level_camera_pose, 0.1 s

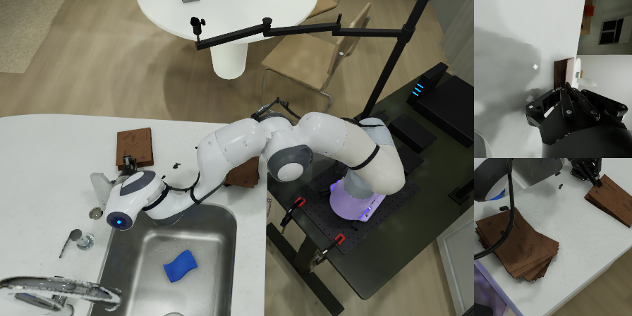R -366 1010 636, -16 49 85, -9 -87 49, 8. Camera 1039, 0 84 55, 100 -1 0
R409752409484549585491413549008

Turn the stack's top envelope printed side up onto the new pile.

R409753408484550585490413549023
